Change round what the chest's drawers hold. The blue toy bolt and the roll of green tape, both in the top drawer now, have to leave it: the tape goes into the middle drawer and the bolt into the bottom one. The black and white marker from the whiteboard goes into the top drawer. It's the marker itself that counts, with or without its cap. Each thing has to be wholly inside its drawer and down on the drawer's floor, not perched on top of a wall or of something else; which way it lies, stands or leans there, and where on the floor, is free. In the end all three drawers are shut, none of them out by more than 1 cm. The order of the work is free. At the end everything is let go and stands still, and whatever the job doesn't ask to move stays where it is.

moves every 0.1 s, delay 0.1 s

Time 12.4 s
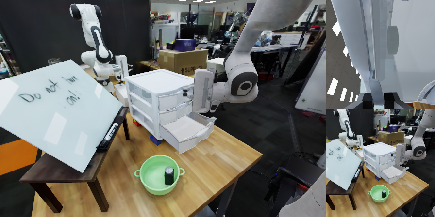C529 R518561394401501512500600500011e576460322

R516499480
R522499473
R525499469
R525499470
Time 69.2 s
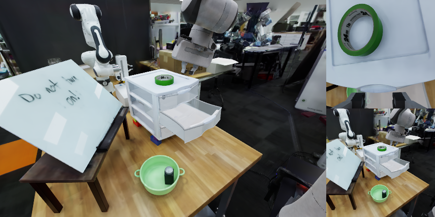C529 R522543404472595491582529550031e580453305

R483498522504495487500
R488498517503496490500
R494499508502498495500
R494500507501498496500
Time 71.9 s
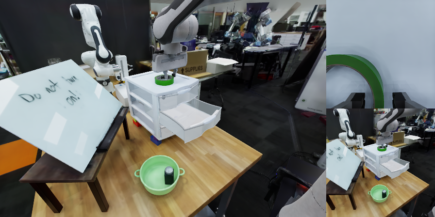C529 R506554424500600499578500562031e569466329

R501501500501500500469
R500500500500500500483
R500500500500500500488
R500500500500500500488
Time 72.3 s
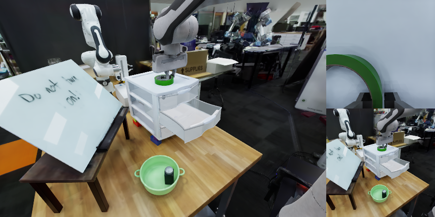C529 R506554424500600500578500562012e569465328

R500500500500500500488
R502484498
R503468496
R503473496
R501491498
R500508501
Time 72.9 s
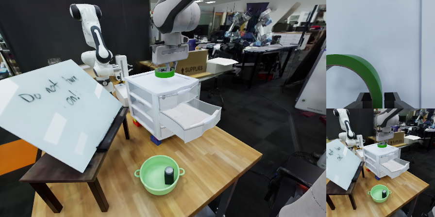C529 R507544423500600500578499562012e570463325

R500503501
R501497500
hold
hold
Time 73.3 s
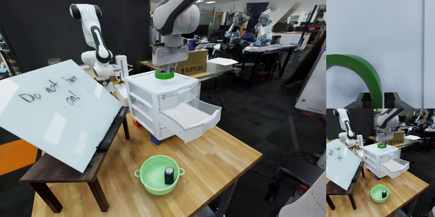C529 R507546423500600500578500562012e570463325

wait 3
R507500488
R514500475
R519499467
R519498468
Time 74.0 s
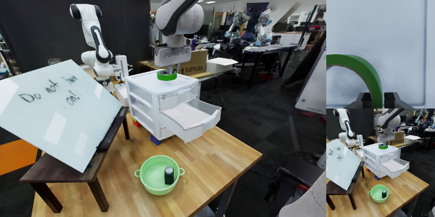C529 R511546417501600499578500562012e572460321

R518500471
R518500471
R517499470
R518499470
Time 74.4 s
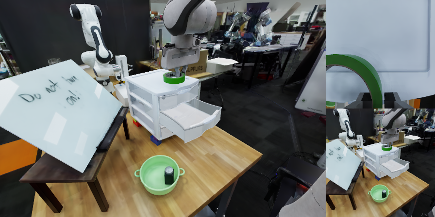C529 R518546405501600500578500562012e577454308

R518500470
R518500470
R518499470
R518499470
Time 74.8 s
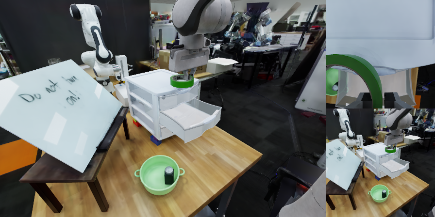C529 R524546394501600500578500562012e580451297

R516508473
R513516476
R507527487
R503532496
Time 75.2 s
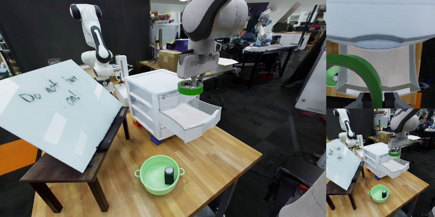C529 R531550382501600500578500562012e583450287

R499535502
R499535502
R499533501
R499533501
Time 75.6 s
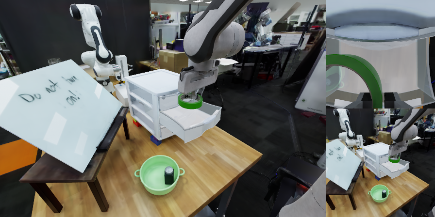C529 R532564382500600499578500563012e581451294

R498535501
R499535502
R499531502
R500526502
